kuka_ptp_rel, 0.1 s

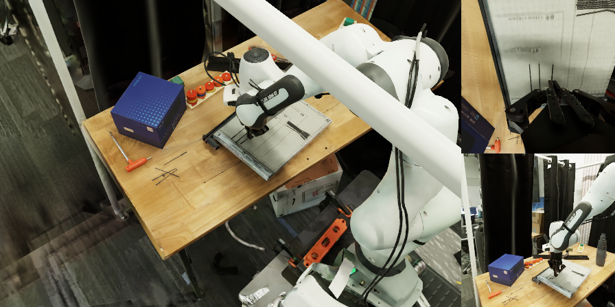R joints -24 18 19 -131 -7 146 -91, 523 -38 72, -2 1 -100, -100 0 2, 1. Camera -41 552 1234, 40 -36 -84, -67 -74 -1

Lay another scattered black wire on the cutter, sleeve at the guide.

PTP_REL {A1 0.13, A2 0.20, A3 -0.06, A4 -0.03, A5 -0.38, A6 0.32, A7 0.25}
GRIP(0.3)
